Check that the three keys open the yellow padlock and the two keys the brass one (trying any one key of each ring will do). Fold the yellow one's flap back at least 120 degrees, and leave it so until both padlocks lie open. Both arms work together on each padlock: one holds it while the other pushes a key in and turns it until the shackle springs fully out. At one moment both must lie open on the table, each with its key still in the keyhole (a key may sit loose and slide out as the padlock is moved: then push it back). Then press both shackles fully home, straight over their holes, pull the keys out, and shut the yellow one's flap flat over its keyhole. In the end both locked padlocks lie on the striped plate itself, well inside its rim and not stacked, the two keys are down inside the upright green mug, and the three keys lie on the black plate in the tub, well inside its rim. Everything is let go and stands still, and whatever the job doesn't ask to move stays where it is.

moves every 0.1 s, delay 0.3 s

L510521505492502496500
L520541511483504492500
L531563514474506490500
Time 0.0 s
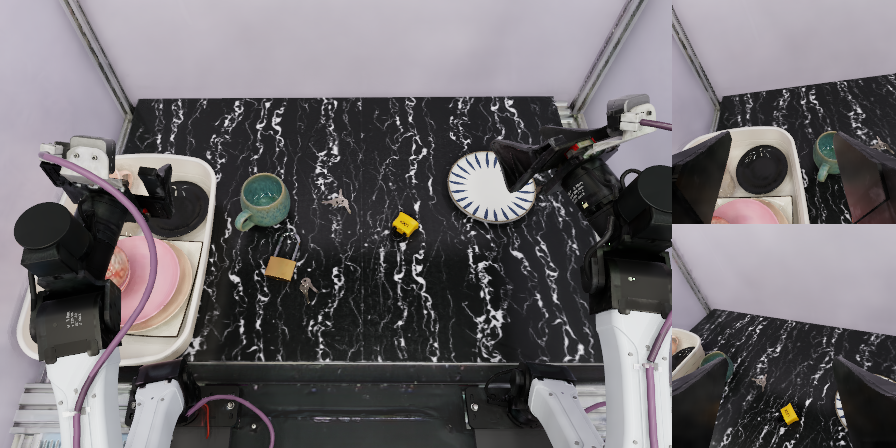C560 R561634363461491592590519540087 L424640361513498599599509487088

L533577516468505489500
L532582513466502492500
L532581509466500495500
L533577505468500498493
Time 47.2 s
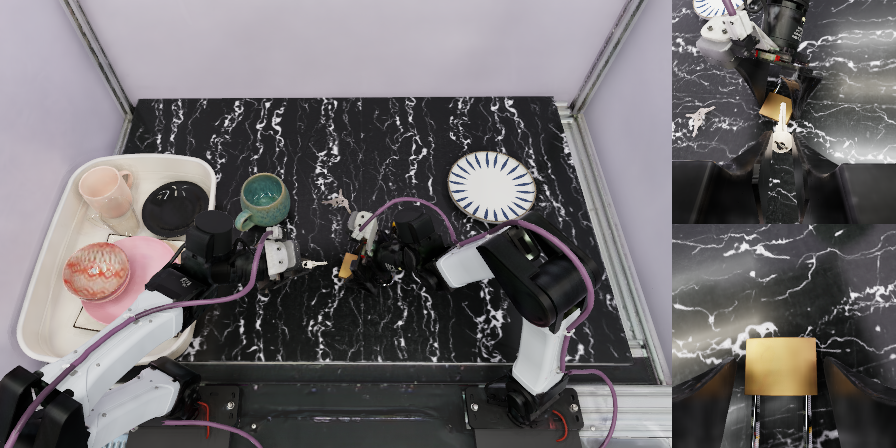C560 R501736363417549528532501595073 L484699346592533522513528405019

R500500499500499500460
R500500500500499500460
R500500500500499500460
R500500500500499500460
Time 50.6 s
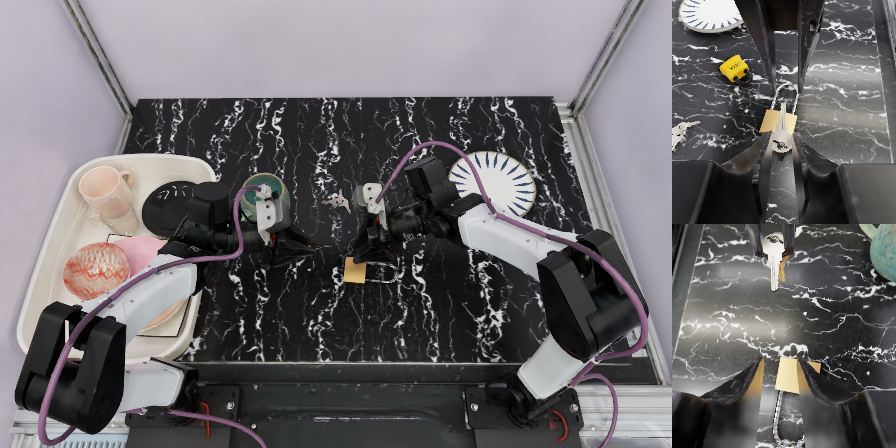C560 R502710356410543495496504600036 L486698354597521511510504401019

R502519513503508498505 L500506492
R502515512503508499500 L499506492
R502515510502507499500 L499506492
R502514508502507499500 L499506493
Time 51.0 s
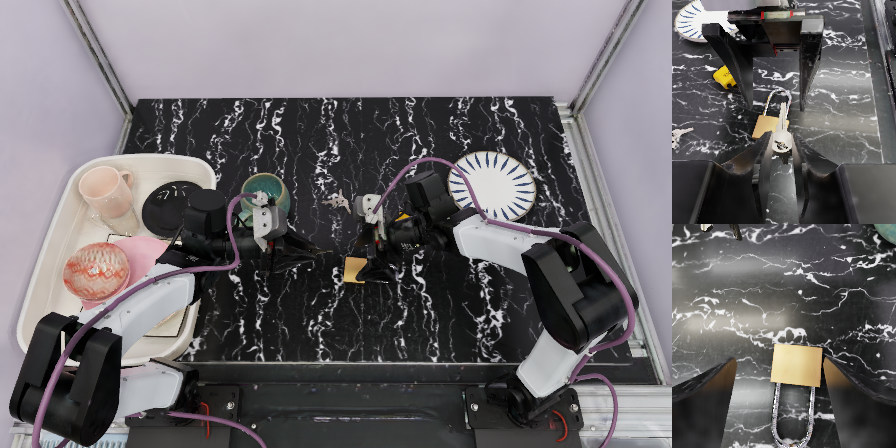C560 R503719358412547500503506600073 L486696351598518509508505400019

R502511508502506499500 L500504495
R502510507502506499500 L500502498
R502510507501505499500
R502511506501505499500
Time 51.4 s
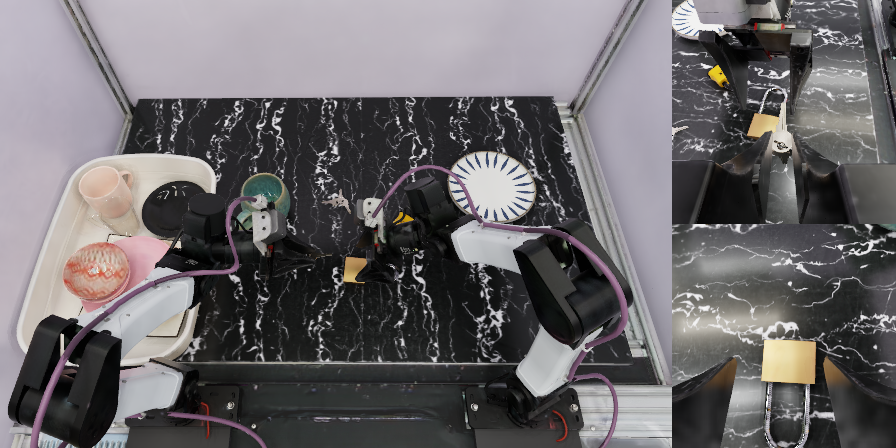C560 R504724359412548505508504600073 L486698349598518509508504400019

R503510505500505499500
R502507504500504499500
R502503504501503499500
R501502504501503499500
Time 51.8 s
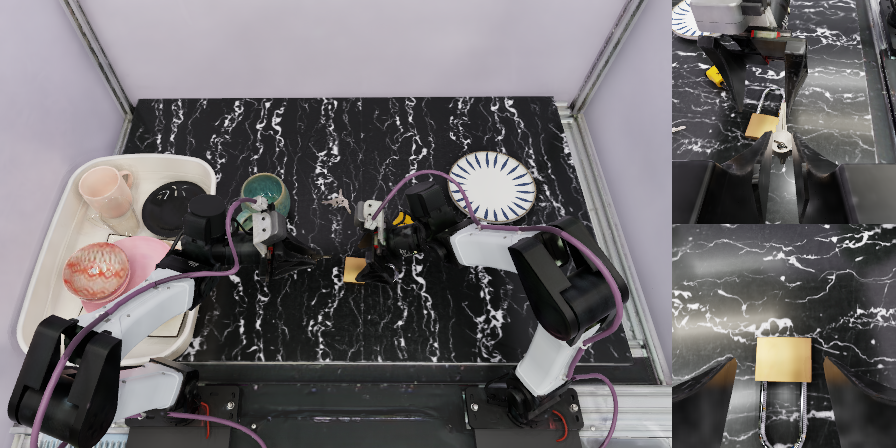C560 R504726360413548508511503599073 L486698349598518508508503400019

R501502503
R501501503
R502502502
R501501501
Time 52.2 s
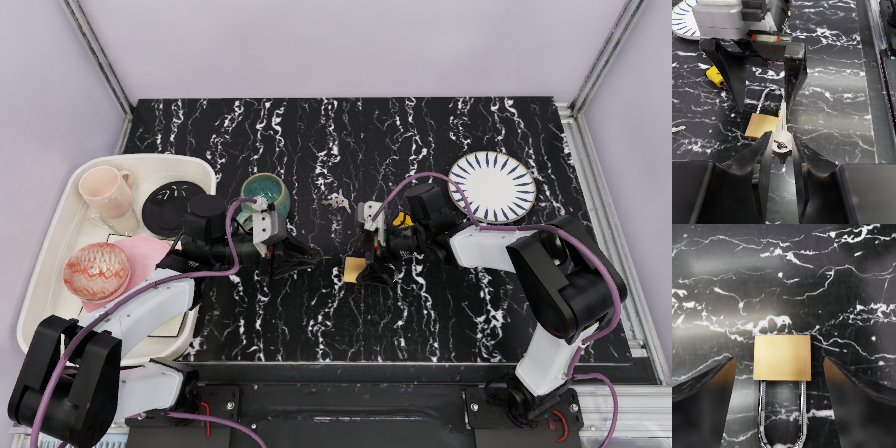C560 R505727361413549509512503599073 L486698349598518508508503400019

hold
hold
hold
hold
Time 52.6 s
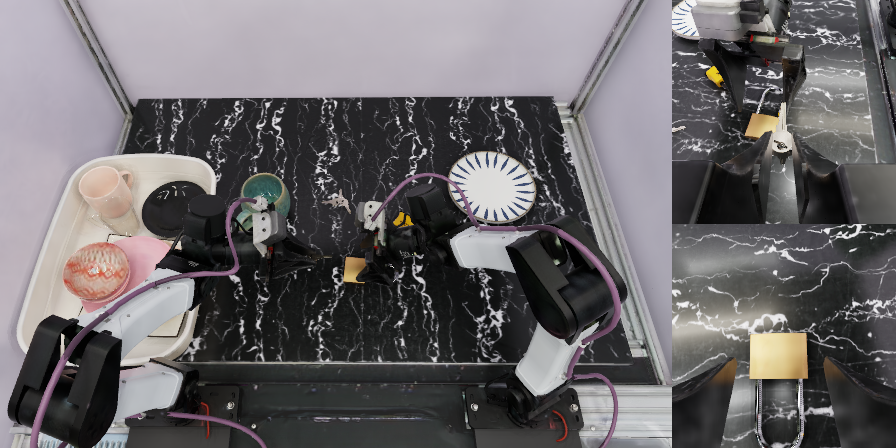C560 R505728361414549511515503599073 L486698349598518508508503400019

hold
R496506499
R493512498500499501500
R490516498
R490517497
R490512499
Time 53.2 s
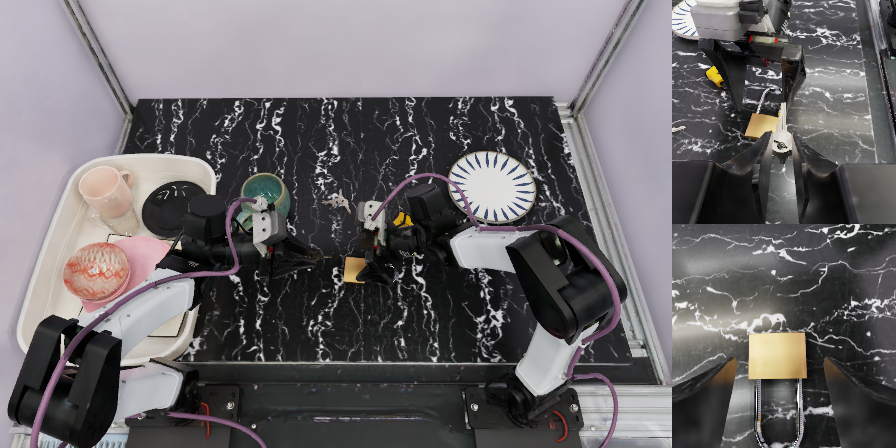C560 R505728361414549512515502599073 L486698349598518508508503400019

R492508501
R494507502
R496508501501499501500
R497510500
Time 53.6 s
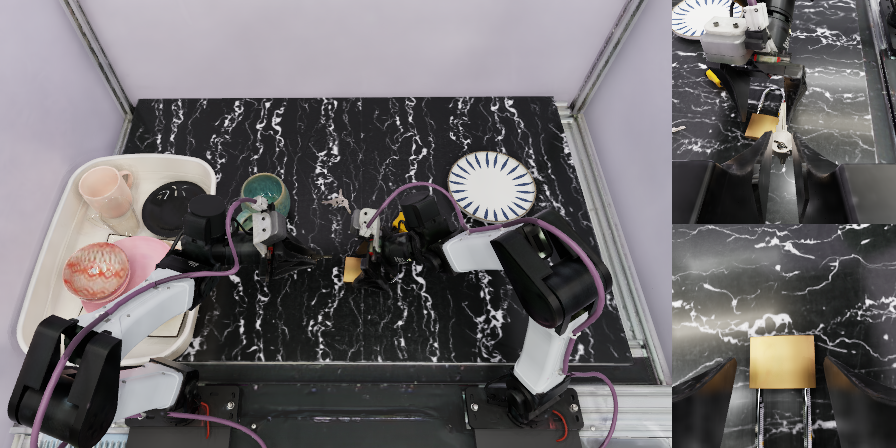C560 R503733360414549511514504599073 L486698349598518508508503400019

R498508499
R498506499
R498502499
R497500499
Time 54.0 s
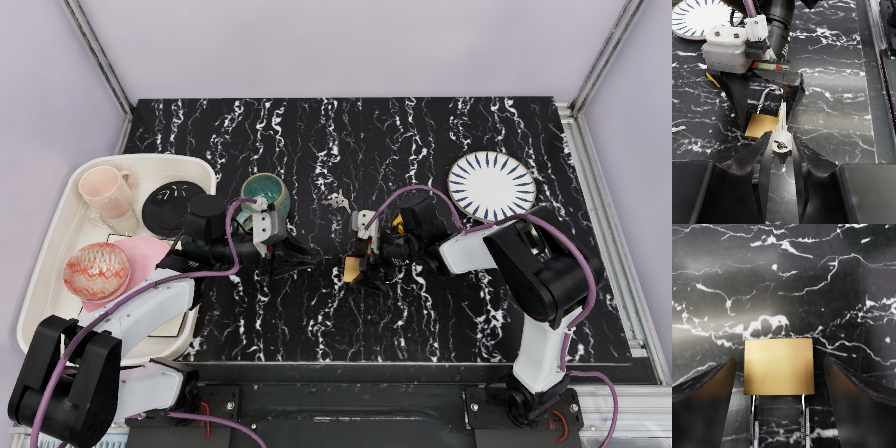C560 R502736361413549511515503599073 L486698349598518508508503400019

R498501499
R498501499
R498501498
R498501498
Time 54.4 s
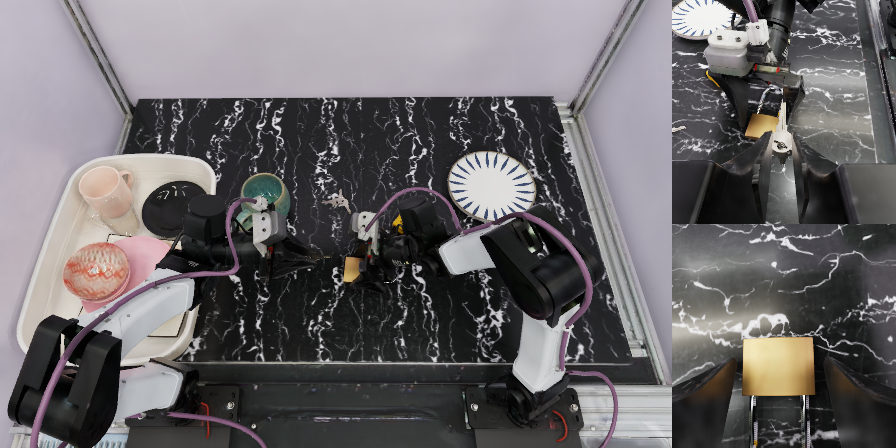C560 R502736361413549512515503599073 L486698349598518508508503400019

R498500499
hold
hold
hold
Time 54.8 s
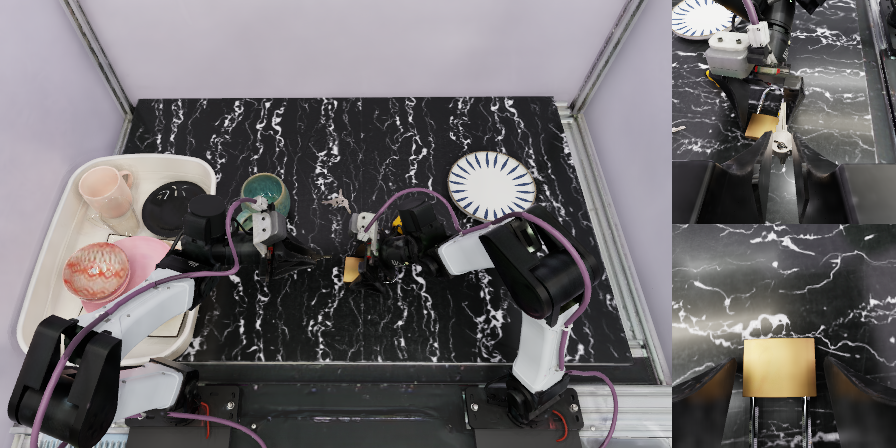C560 R502737361413549511514503599073 L486698349598518508508503400019

R500499500501499500460
R500499500501499500460
R500499500500500500460
R500499500500500500460
R500499500500500500460
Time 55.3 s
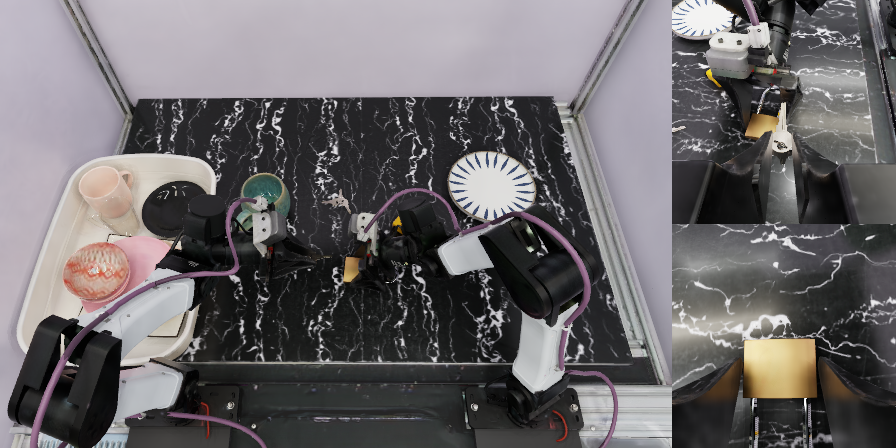C560 R502737361413549511514503599060 L486698349598518508508503400019

R500499500500500500460
hold
hold
hold
